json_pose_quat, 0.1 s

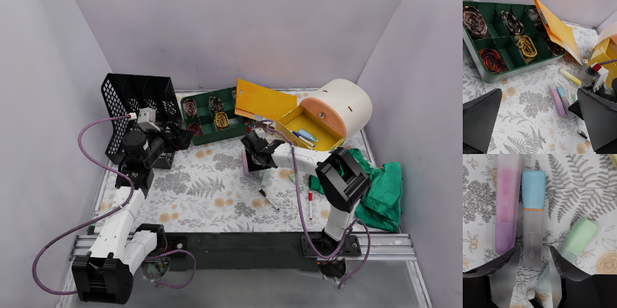R 308 -58 41, 49 10 -86, 19 -98 0, 34. L 320 211 258, 90 -39 -18, -26 -83 49, 90. Camera -185 24 955, 52 2 -86, 0 -100 -2
{"right": {"position": [0.308, -0.058, 0.041], "rotation": [0.026, -0.961, -0.092, -0.259], "gripper": 0.034}, "left": {"position": [0.320, 0.211, 0.258], "rotation": [0.289, 0.768, 0.045, 0.570], "gripper": 0.090}}

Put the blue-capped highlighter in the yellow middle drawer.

{"right": {"position": [0.309, -0.058, 0.040], "rotation": [0.025, -0.961, -0.092, -0.259]}}
